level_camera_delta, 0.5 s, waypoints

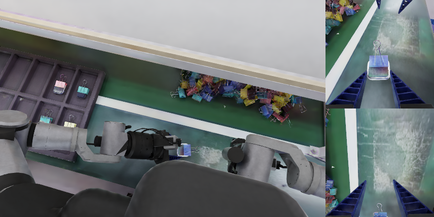R 247 774 74, 19 97 12, -16 15 -98, 60. L 65 816 107, 81 59 0, 1 -1 -100, 50. Camera 876, 0 95 32, 100 0 0

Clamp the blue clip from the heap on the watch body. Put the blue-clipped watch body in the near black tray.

R516473488500500500501 L437493512498485502458
